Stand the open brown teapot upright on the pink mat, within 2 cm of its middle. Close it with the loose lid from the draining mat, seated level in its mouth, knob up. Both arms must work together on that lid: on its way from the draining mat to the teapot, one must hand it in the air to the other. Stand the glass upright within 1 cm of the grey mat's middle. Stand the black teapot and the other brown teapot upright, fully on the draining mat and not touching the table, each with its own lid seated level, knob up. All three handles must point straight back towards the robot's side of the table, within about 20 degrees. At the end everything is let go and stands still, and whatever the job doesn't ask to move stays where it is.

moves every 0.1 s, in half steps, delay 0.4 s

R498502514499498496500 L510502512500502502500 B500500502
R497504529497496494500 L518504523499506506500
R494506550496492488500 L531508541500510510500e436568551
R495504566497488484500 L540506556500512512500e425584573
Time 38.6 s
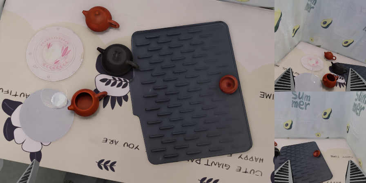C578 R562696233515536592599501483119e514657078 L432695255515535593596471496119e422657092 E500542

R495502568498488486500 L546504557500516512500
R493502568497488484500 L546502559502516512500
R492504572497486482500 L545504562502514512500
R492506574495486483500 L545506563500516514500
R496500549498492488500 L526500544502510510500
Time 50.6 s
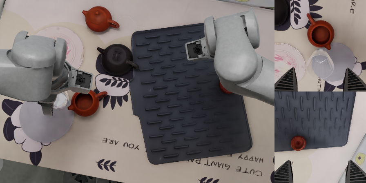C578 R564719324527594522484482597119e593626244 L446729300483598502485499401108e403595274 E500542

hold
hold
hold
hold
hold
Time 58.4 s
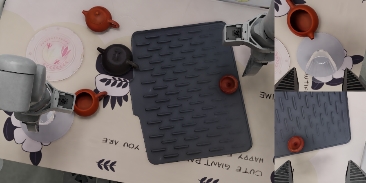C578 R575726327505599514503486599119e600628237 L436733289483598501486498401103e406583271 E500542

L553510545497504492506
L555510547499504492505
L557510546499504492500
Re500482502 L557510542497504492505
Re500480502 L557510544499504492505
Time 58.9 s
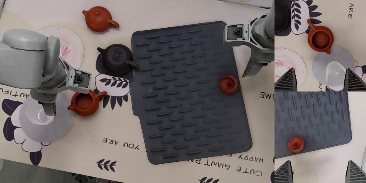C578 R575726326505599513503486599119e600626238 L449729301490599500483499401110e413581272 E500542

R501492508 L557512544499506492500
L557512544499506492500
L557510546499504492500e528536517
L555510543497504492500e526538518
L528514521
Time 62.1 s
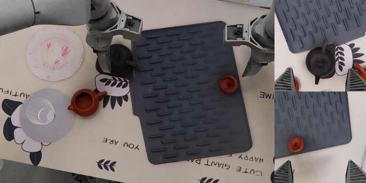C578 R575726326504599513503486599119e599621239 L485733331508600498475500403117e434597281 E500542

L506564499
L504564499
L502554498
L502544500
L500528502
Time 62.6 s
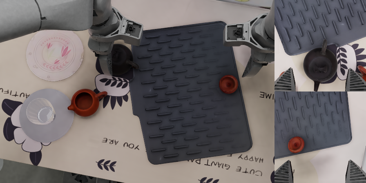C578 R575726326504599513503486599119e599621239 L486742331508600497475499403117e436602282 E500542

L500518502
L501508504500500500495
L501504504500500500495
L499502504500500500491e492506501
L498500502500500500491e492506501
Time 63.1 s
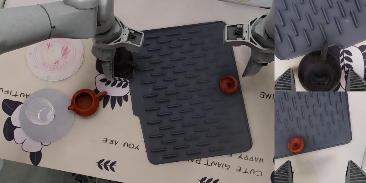C578 R575726326504599513503486599119e599621239 L486752330508600497474499403117e439610283 E500542

L494502501500498500491
L496500501500500500491
L502498502500500500491
L502498502500500500491
L502498502502500500495
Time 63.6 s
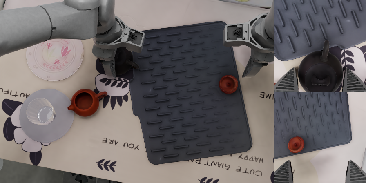C578 R575726326504599513503486599119e599621239 L487753330508600497474499403102e439611283 E500542

L500500502502500500495
L500492502500500500495
L500484502500500500506
L501470504
L502462502
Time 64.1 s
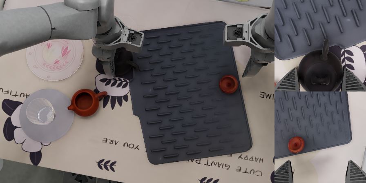C578 R575726326504599513503486599119e599621239 L486753330508600497474499403098e438611283 E500542

L502466502
L502474500
L502486500
L504492499
L504496497
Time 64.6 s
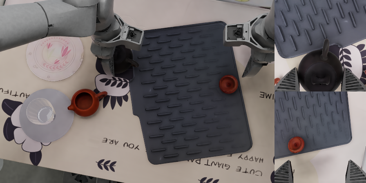C578 R575726326504599513503486599119e599621239 L486748331508600497474499403098e437608283 E500542

L504496497
L504498497
hold
hold
hold
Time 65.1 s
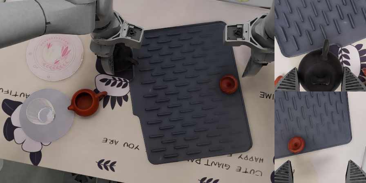C578 R575726326504599513503486599119e599621239 L486746331508600497474499403098e437606283 E500542

L505498495500504500500
L510498490500510500500
L524496475500520500500
L532496464500530502500
L542494454500538500500
L546494451500540500500
L545494447500542500500
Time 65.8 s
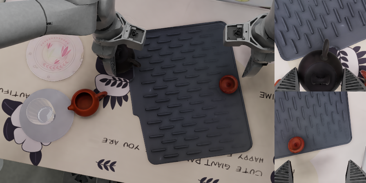C578 R575726326504599513503486599119e599621239 L488745329508600496470499404098e437605283 E500542

L547494447500542502500
L547496447500542502500
L547498449500542500500e522502498
L545498447500542500500e522504498
L546502443500540500500
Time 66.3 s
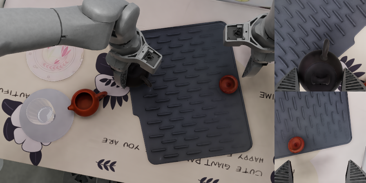C578 R575726326504599513503486599119e599620239 L499744317507600494442499418098e442602282 E500542

L546504441500542502500
L549504444500542502500
L549504446498542500500
L549504448500542500500
L547508445500542500500
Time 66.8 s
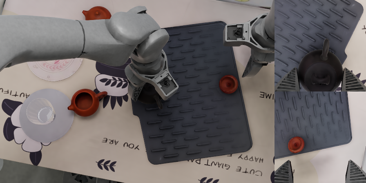C578 R575726326504599513503486599119e599620239 L511742305505600493418500443098e449602281 E500542

L545508445500540502500e537520489
L526506467500526502500e523518494
L521514470498520500500
L520516474500522502500
L519516472500520502500
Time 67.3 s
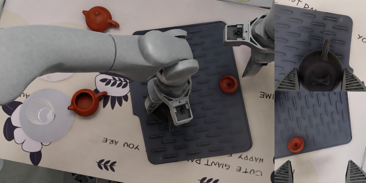C578 R575726326504599513503486599119e599620239 L524743292502600492403500476098e458603278 E500542

L513520481500514500500
L506522489500510500500
L504524491500508502500
L501518496
L498516498
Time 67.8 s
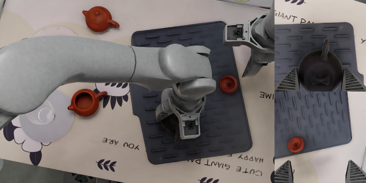C578 R575726326504599513503486599119e599620239 L530745285500600492400500493098e464606276 E500542

L494518501
L494518499
L496518499
L498514500
L496512501
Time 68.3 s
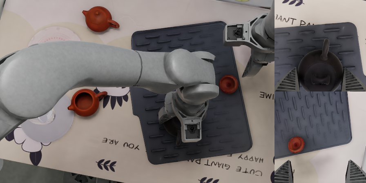C578 R575726326504599513503486599119e599620239 L531748284500600492400500497098e467609275 E500542

L496512501
L496510501
L496506501
L496506503
L496506503
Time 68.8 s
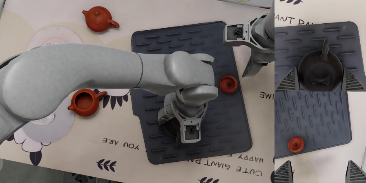C578 R575726326504599513503486599119e599620239 L531750284500600492400499497098e467611275 E500542

L498504500
hold
hold
L500502500500500500522
L500500500500500500522
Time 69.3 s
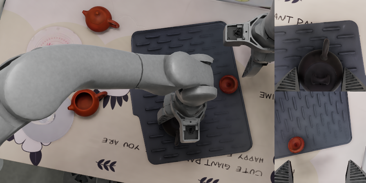C578 R575726326504599513503486599119e599620239 L531751284499600492400499497098e468611275 E500542

L500500500500500500515
hold
hold
hold
hold
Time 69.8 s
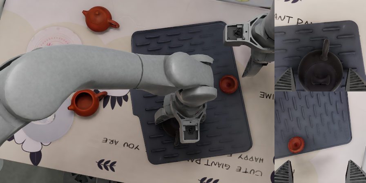C578 R575726326504599513503486599119e599620239 L531751284499600492400499497117e468611275 E500542

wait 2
L500490502
L500480502
L501454504
L501434504
L498426511
L495424515500496500500
L480440534505490503500
L465458551507484507500
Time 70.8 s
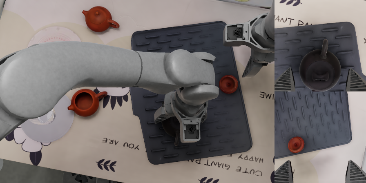C578 R575726326504599513503486599119e599620239 L531746284499600492400499498119e466608275 E500542

L474478535505488505500
L472490538505488505500
L462498548507484507500
L454498561509480506500
L454496561509478506495e499486496
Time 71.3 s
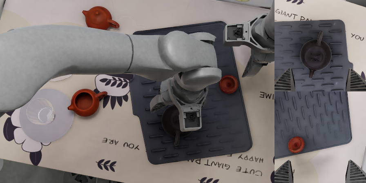C578 R575726326504599513503486599119e599620239 L527733291497600495400497492119e462598276 E500542

L454498561509478506495e503486495
L461494564511480506500
L461494562511482506500
L458496561509480506500
L456498561509480504500
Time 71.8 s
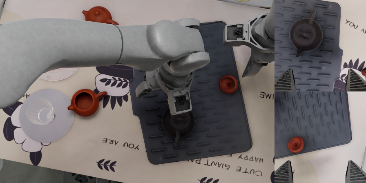C578 R575726326504599513503486599119e599620239 L516733303492600501403492477116e460596276 E500542

L454500559511480504500
L454502559511480504500
L456500561511480504500
L456500561511480504495
L454502559511480504495e508506499
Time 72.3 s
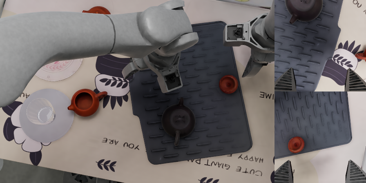C578 R575726326504599513503486599119e599620239 L506733319486599509408490462114e460596276 E500542

L454502559511480504500e510508498
L462496560513482504500
L460498560513482504500
L459504554513482502500
L476504533508488501500
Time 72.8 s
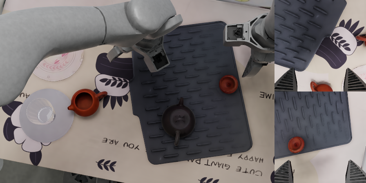C578 R575726326504599513503486599119e599620239 L494734334480597516416491446109e459598277 E500542

L477502529506490501500
L474502533506490501500
L474502533507490503500
L478502526506490501500
L483502519504492501500
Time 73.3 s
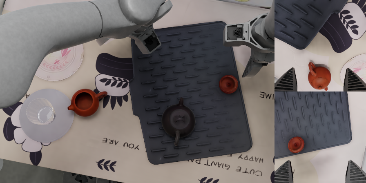C578 R575726326504599513503486599119e599620239 L486733346475594522424495436109e460601277 E500542

L487502517504494501500
L488502512
L490500510502496502500
L490500510
L491502508502496500500
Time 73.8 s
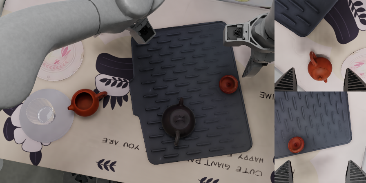C578 R575726326504599513503486599119e599620239 L481734353473593525428498430109e460603277 E500542

L489502508
L490500510502496500500
L493500507e509502496
L496502503e509500496
L506496501
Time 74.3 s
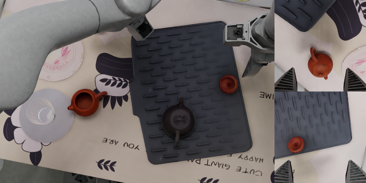C578 R575726326504599513503486599119e599620239 L479734356472592526430499429109e461605277 E500542

L506496499
L504498499
hold
hold
hold
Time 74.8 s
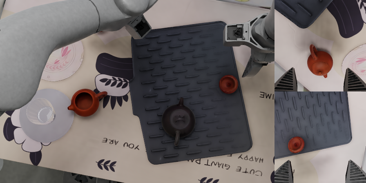C578 R575726326504599513503486599119e599620239 L477734357471592527431499428109e462605277 E500542

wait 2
L496510503
L495518505
L487542508
L480558514
L476564515
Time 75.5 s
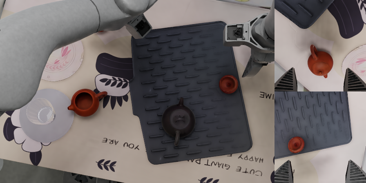C578 R575726326504599513503486599119e599620239 L478734357471592526431500427109e462606277 E500542

L480564512
L481554510
L485546505
L489532504
L492522501
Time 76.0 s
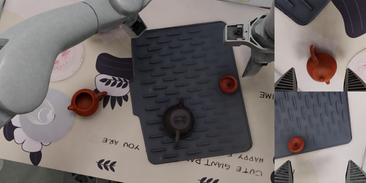C578 R575726326504599513503486599119e599620239 L475743361472592526432500427109e463614277 E500542

L494512499500500502495
L494508499500500502495
L494504499500500502492
L494504499500500502492
L494504499500502502492
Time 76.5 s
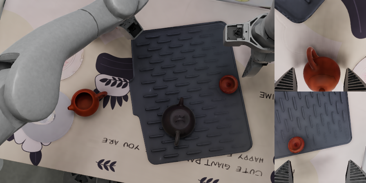C578 R575726326504599513503486599119e599620239 L473751362472592526432500427108e465623276 E500542

L494504499500502502492
L496502501500500502492
L497498505500500502492
L498502500500500500492
L500502498500500500492
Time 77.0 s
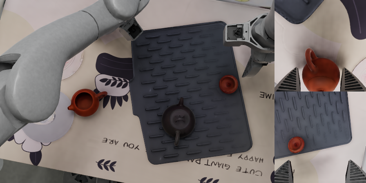C578 R575726326504599513503486599119e599620239 L473752362472592526431500427092e465624276 E500542

L500502498500500500492
L502502498500500500495
L502502498498500500495
L502496498498500500506
L502488498
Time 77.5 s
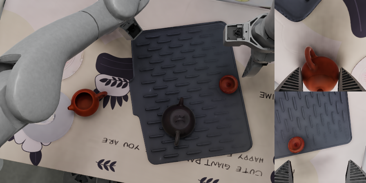C578 R575726326504599513503486599119e599620239 L472751363471592527431500427083e465624276 E500542

L500472498
L498458502
L501462506
L501472506
L502486502
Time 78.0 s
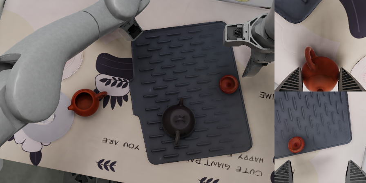C578 R575726326504599513503486599119e599620239 L472750362471592526431499428083e465623276 E500542

L502492500
L502496500
L502496500
L502496500
L502496500
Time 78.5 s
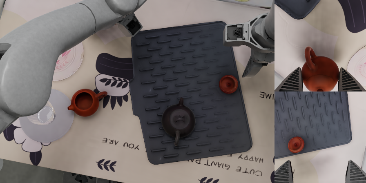C578 R575726326504599513503486599119e599620239 L472745362471592527431499428083e463617277 E500542

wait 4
L508500497500504500500
L513498494500510500500
L526496487502520500500
L534492484502526500500
L543490478502534502500
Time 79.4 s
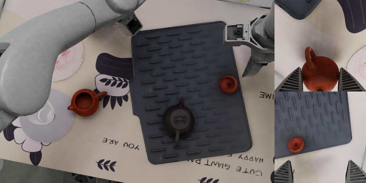C578 R575726326504599513503486599119e599620239 L472744362471592526431499427083e463616277 E500542

L549488477502538502500
L553490470500540500500
L554490472500540500500
L553492470500540502500
L553494470500540502500
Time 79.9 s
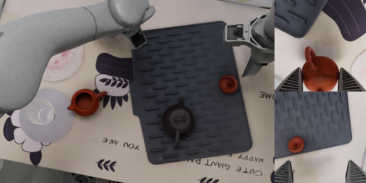C578 R575726326504599513503486599119e599620239 L481743356477592532418499443083e461608278 E500542

L555496468500540500500e496480499
L555496468500540500500e494482499
L557500465500538500500
L557500467500540500500
L557500465500540500500
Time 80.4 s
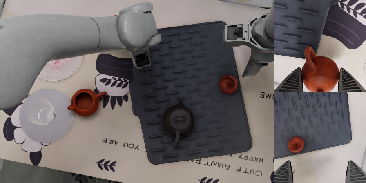C578 R575726326504599513503486599119e599620239 L495742349489592538404499474083e461600276 E500542

L553502466500540500500
L555504466500540502500
L552504464500540502500
L554506464500540500500e509500496
L551506466500538500500e508502497
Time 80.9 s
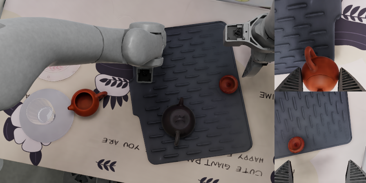C578 R575726326504599513503486599119e599620239 L509741341503592539400500507083e462596275 E500542

L532506474498524500500
L526514477498520502500
L529516482500520500500
L523516482500516500500
L510520488498510502500
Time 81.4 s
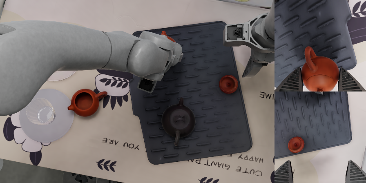C578 R575726326504599513503486599119e599620239 L521742333515592537407500538083e465595273 E500542

L506524491498508502500
L503526493500508500500
L501520494
L501516496
L499516496
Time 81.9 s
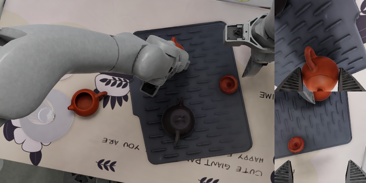C578 R575726326504599513503486599119e599620239 L527744330519592535412499548083e467597273 E500542

L500518498
L500516498e493518507
L500514498e493516507
L498514498
L496510499
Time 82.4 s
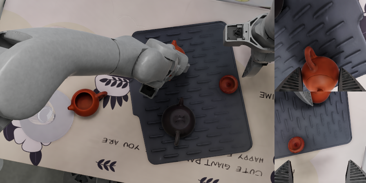C578 R575726326504599513503486599119e599620239 L527748329520592534414500550083e468600273 E500542

L498506498
L498506498
L498506498
L498504498
L498504500
